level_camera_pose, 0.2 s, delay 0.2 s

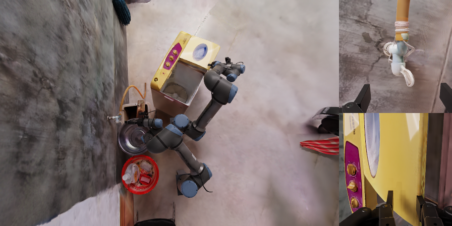R 387 1398 829, -77 49 39, 44 87 -22, 30. L -378 1420 288, -96 24 10, 26 93 27, 88. Camera 2259, 0 97 25, 100 0 0
R597850457423549539544587478030 L405855322404524510526593527088

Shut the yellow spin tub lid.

R598855457421547540542588478030
